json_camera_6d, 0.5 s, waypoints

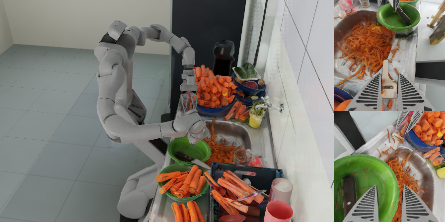R 170 154 1790, 16 34 92, 85 -53 5, 66. L 134 -4 2052, 3 100 4, -100 3 -9, 42. Base. Camera 1344, 0 -83 -56
{"right": {"position": [0.170, 0.154, 1.790], "rotation": [-0.503, -0.777, 0.378, 0.849, -0.527, 0.046], "gripper": 0.066}, "left": {"position": [0.134, -0.004, 2.052], "rotation": [0.091, 0.037, -0.995, -0.995, 0.029, -0.090], "gripper": 0.042}, "base": [0.000, 0.000, 0.000]}

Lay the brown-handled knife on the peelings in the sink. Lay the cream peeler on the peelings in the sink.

{"right": {"position": [0.134, 0.174, 1.781], "rotation": [-0.616, -0.675, 0.405, 0.784, -0.476, 0.399], "gripper": 0.046}, "left": {"position": [0.147, -0.010, 2.045], "rotation": [0.069, 0.032, -0.997, -0.997, 0.038, -0.067], "gripper": 0.042}, "base": [0.000, 0.000, 0.000]}
